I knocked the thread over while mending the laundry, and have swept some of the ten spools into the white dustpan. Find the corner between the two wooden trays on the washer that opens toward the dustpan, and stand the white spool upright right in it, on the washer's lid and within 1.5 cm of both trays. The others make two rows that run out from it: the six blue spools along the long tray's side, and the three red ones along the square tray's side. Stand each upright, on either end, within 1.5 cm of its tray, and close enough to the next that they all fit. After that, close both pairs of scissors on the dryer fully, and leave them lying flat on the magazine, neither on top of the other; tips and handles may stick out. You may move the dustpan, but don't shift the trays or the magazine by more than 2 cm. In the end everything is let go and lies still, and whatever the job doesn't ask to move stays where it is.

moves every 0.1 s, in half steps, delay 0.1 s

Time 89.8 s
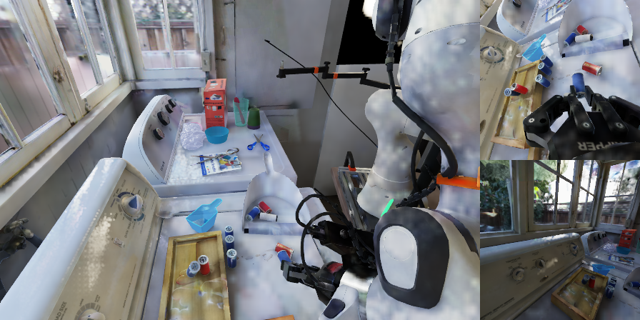C533 R526623330457561566587548512023e586498366

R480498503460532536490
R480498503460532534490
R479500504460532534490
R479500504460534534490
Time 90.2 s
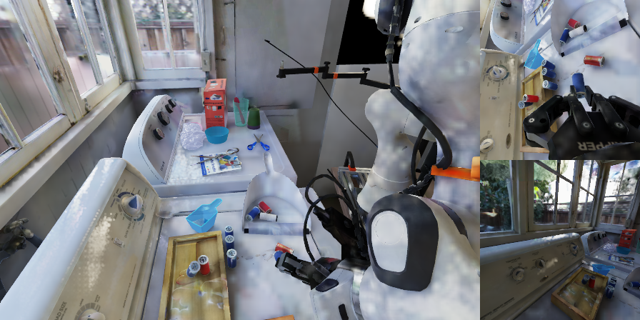C533 R522622329456565563577563489023e587497368

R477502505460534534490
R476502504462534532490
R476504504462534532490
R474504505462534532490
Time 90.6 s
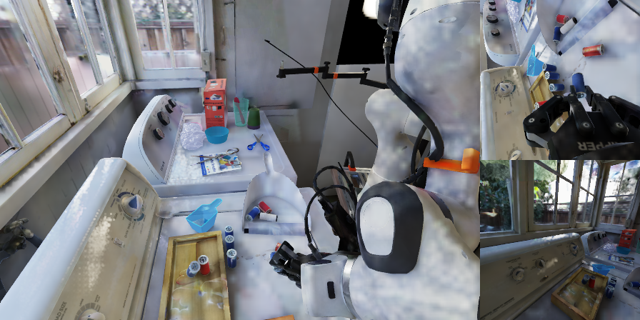C533 R519621329456568559563570466023e588495370

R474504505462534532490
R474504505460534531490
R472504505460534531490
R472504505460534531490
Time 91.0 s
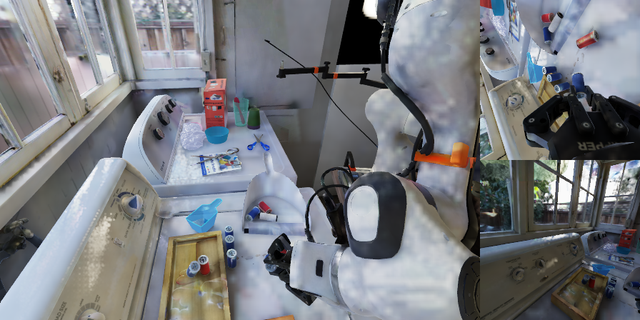C533 R515620328456571555544570444023e588494372

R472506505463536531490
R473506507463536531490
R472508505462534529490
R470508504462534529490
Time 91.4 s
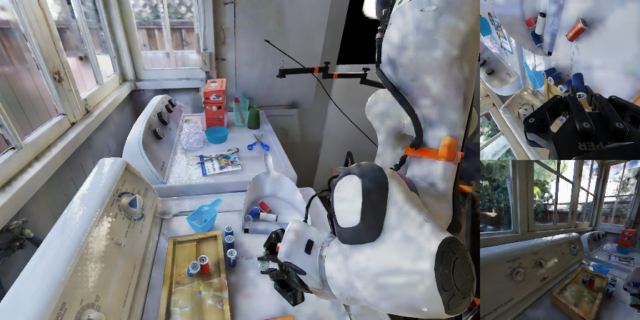C533 R511620328457574551521564426023e588494373

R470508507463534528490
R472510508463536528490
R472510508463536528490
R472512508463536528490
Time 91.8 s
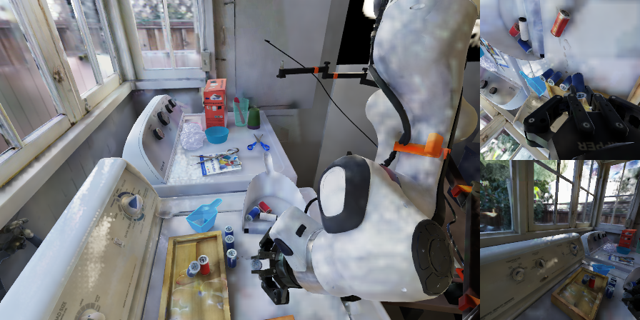C533 R507620328456577547498551414023e588493374

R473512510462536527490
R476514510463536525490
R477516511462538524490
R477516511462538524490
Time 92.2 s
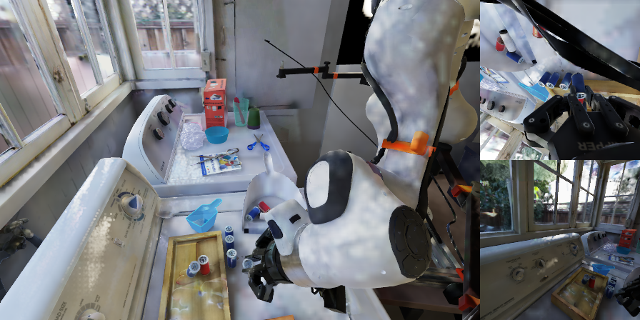C533 R503621328456579542475534410023e587493375

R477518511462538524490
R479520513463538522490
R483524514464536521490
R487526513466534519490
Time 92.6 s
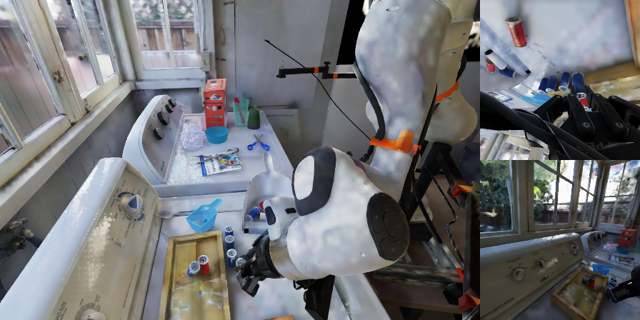C533 R499622329455581538453515413023e586493376

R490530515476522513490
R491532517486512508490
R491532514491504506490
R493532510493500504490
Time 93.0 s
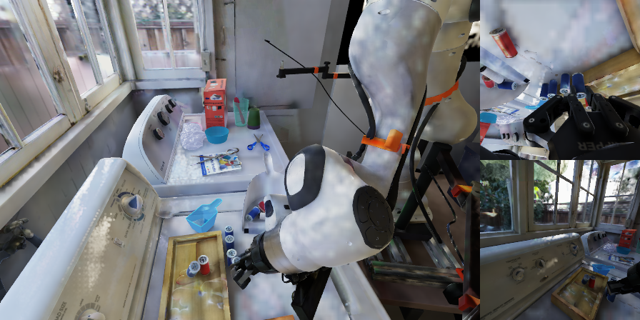C533 R497623331454582535443503418024e585494377

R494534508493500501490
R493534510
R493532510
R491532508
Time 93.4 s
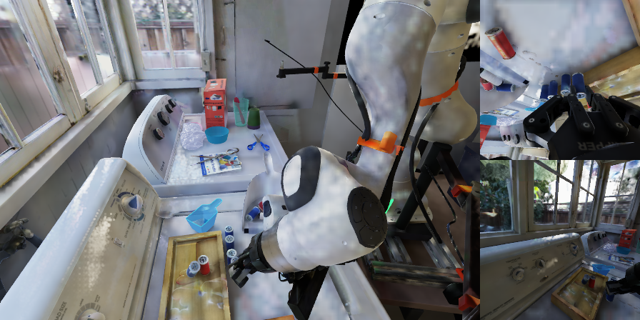C533 R496625332454582535442502419024e584494377

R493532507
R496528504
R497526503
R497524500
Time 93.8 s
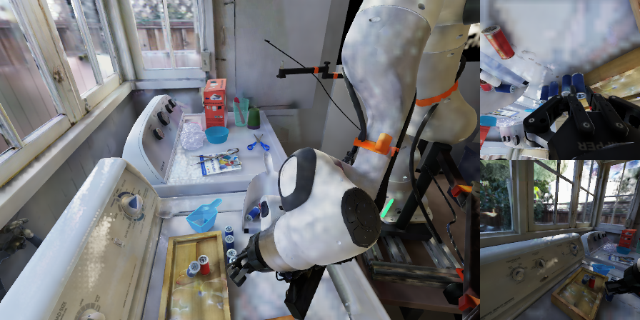C533 R496626333454582535442502419024e584494377

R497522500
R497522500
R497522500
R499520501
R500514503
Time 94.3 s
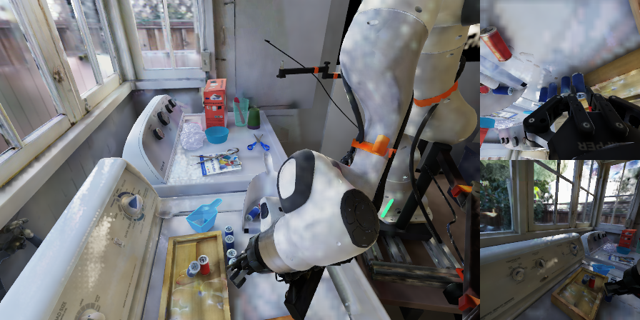C533 R495628333454582534442501418024e583495376

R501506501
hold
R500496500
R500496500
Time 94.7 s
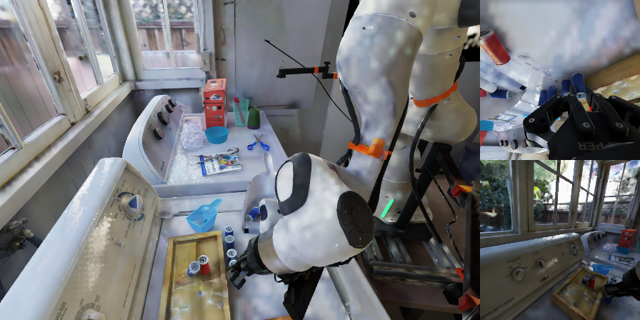C533 R495630333454582533442500418024e582496376

R501496501
R501496501
R501496501
R501496501
R501496501
R501496501
R501500501
R501502501
R501504501
hold
R503502500501500501514
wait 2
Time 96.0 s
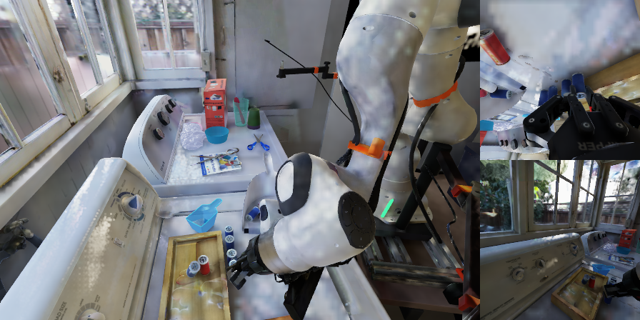C533 R495630333453582533442500418026e582496376

R501502499501500499496
R501502499501500499489
R501502499500500500491
hold
